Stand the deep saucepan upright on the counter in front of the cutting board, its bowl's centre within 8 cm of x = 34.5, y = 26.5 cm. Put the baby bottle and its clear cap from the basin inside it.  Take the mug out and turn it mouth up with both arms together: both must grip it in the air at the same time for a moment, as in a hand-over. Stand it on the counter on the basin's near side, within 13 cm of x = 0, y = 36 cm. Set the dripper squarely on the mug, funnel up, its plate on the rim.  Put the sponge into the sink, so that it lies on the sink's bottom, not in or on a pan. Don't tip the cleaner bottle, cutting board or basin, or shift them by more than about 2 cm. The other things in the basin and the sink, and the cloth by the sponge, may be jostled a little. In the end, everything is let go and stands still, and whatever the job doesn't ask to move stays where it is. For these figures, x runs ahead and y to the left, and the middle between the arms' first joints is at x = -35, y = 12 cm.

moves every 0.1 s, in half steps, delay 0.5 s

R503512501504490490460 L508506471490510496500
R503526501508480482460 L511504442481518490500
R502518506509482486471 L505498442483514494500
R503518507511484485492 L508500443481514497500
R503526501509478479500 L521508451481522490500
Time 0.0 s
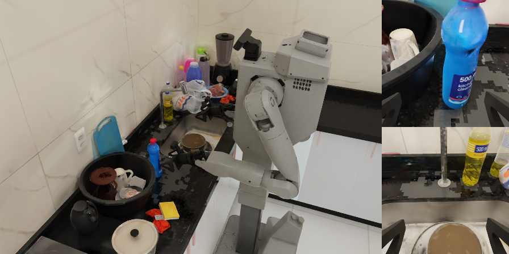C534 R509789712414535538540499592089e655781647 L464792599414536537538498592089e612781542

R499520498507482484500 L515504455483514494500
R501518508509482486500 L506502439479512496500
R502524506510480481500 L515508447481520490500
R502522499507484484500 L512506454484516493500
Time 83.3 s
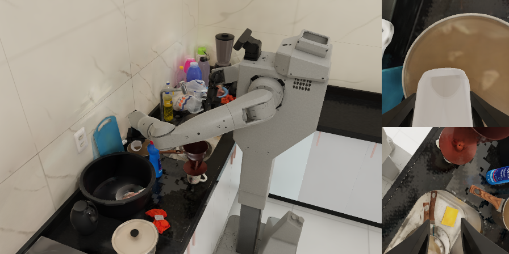C534 R522757654482586453406471483034e606734755 L418804649490596524599511500055e474720545

L499518498
L502512499
L501510502
L501512502
L500516500
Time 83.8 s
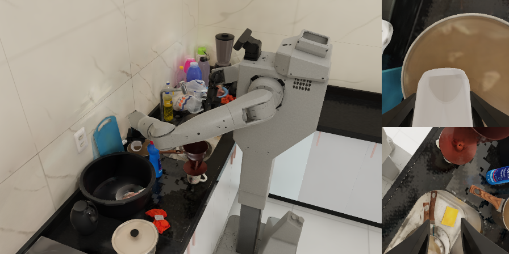C534 R522757654482586453406471483034e606734755 L418805649489596524599511500055e474721545

L502512499e507520501
L499512498e509520501
L504518499
L504520499
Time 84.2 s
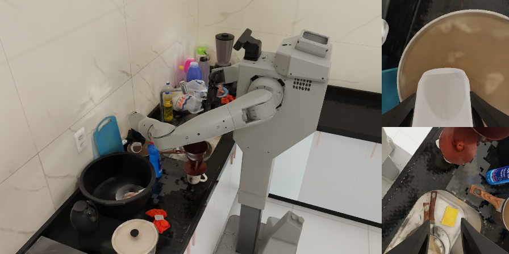C534 R522757654482586453406471483034e606734755 L418807649489596524599511500055e474722546

L504512499
L503512501
L500512500
L502516499
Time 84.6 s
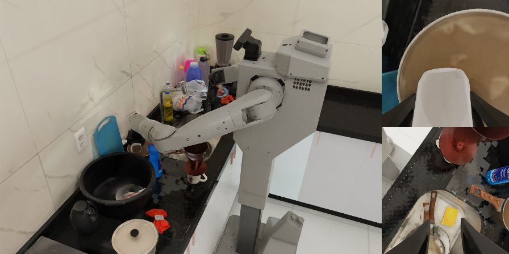C534 R522757654482586453406471483034e606734755 L417810649489596524599512500055e475725546

L502512499
L502512499
L500514500
L500516500
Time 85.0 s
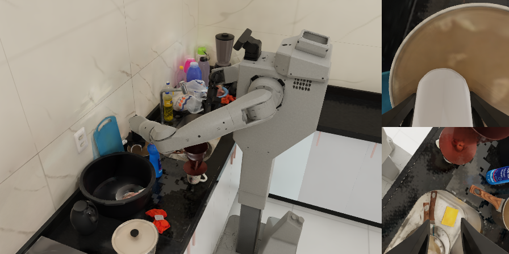C534 R522757654482586453406471483034e606734755 L418812649489596524599511500055e476726547

L502512499
L502506499
hold
hold
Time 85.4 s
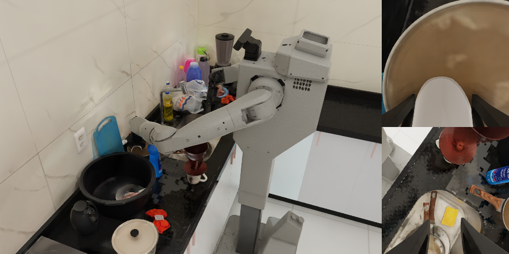C534 R522757654482586453406471483034e606734755 L418814649489596524599511500055e476727548

hold
L502502499498502501514
L502502499498502501509
L503500501500500500508
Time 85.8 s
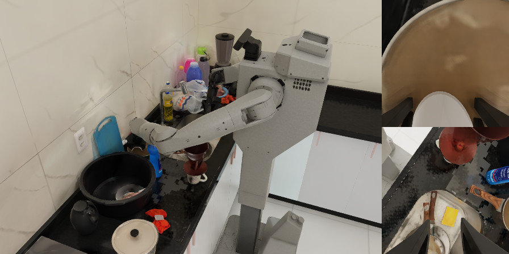C534 R522757654482586453406471483034e606734755 L418816649490596524599511500055e476728548

L503496501
L502476499
L502454499
L497430499
L492414497
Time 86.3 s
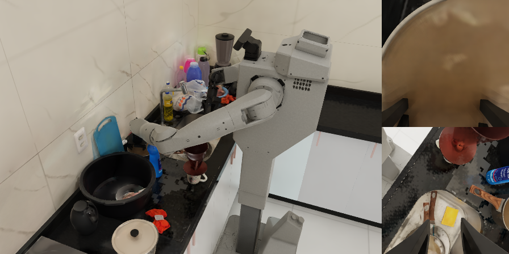C534 R522757654482586453406471483034e606734755 L418816649489597524599511499062e476728548

L485396500
L487390501
L491394499
L491396499
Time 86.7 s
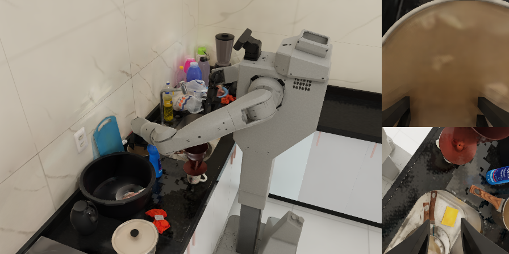C534 R522757654482586453406471483034e606734755 L422813649491597523600509499062e476725546

L491432499
L491466499
L497492497
L500500496
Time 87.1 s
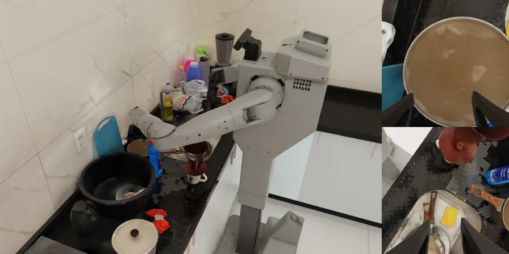C534 R522757654482586453406471483034e606734755 L421794649491597523600510499062e473718542

hold
L499496498
hold
hold
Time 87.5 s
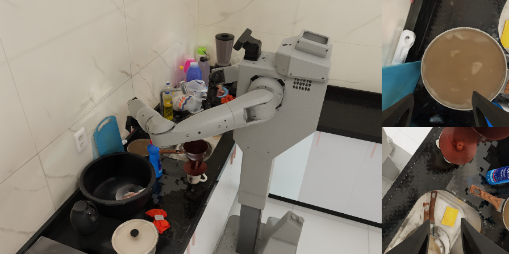C534 R522757654482586453406471483034e606734755 L419784650489596525599512499062e472713541

hold
hold
hold
hold
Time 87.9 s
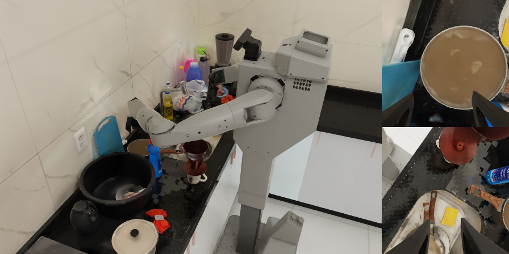C534 R522757654482586453406471483034e606734755 L419785650489596524599511499062e472713541

hold
hold
hold
hold
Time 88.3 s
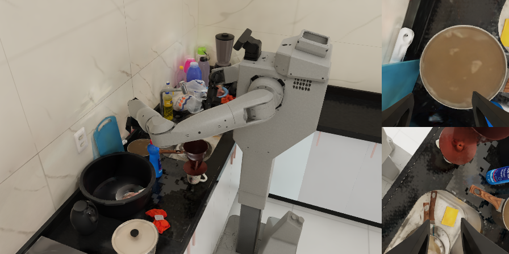C534 R522757654482586453406471483034e606734755 L419785649489597524599511499062e472713541

hold
hold
hold
hold
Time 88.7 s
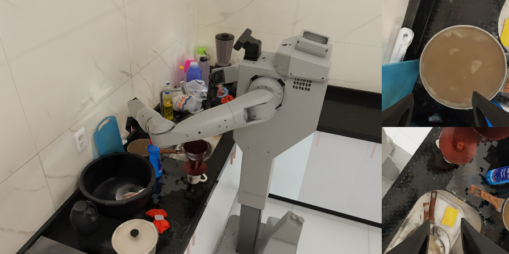C534 R522757654482586453406471483034e606734755 L419785649489597524599511499062e472713541

done
